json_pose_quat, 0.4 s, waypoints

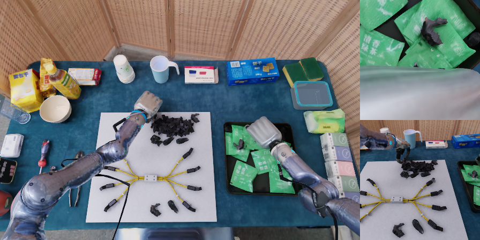R 468 -322 41, 0 0 -100, 80 60 0, 45, tips -25 85 124, -39 125 139, -48 81 99, -53 75 77, -67 75 62. L 567 91 27, 0 0 -100, 88 -48 0, 40, tips 0 86 125, 16 122 147, 21 86 90, 34 80 75, 51 84 68. Camera 222 -29 840, 37 1 -93, 1 -100 0
{"right": {"position": [0.468, -0.322, 0.041], "rotation": [0.000, -0.446, -0.895, 0.001], "gripper": 0.045, "thumb": [-0.025, 0.085, 0.124], "index": [-0.039, 0.125, 0.139], "middle": [-0.048, 0.081, 0.099], "ring": [-0.053, 0.075, 0.077], "little": [-0.067, 0.075, 0.062]}, "left": {"position": [0.567, 0.091, 0.027], "rotation": [0.002, -0.859, -0.511, -0.001], "gripper": 0.040, "thumb": [0.000, 0.086, 0.125], "index": [0.016, 0.122, 0.147], "middle": [0.021, 0.086, 0.090], "ring": [0.034, 0.080, 0.075], "little": [0.051, 0.084, 0.068]}}

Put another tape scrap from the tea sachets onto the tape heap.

{"right": {"position": [0.471, -0.310, 0.072], "gripper": 0.035}, "left": {"position": [0.565, 0.091, 0.024], "rotation": [-0.001, -0.859, -0.511, 0.000], "gripper": 0.054, "thumb": [0.000, 0.085, 0.127], "index": [0.016, 0.125, 0.148]}}
